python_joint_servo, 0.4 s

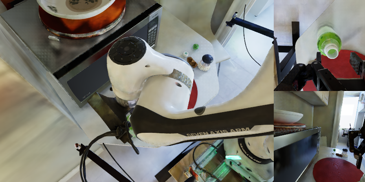R joints -2 -11 41 -141 9 133 121, 360 292 236, 0 1 -100, 100 0 0, 56. Camera 191 410 826, 34 -29 -89, -64 -77 0
arm.servo_j([-0.033, -0.183, 0.709, -2.465, 0.165, 2.317, 2.117])
arm.gripper.move(0.056)

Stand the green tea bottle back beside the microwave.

arm.servo_j([-0.044, -0.133, 0.724, -2.501, 0.115, 2.394, 2.154])
